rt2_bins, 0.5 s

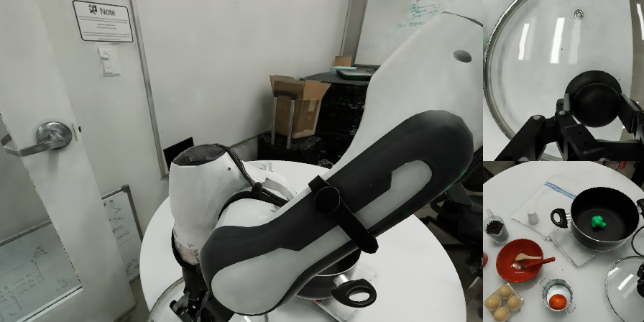R 666 325 65, 1 2 -100, 5 100 2, 47. Camera 454 509 533, 51 -73 -46, -81 -58 1

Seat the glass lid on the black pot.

0 119 108 205 127 130 128 233
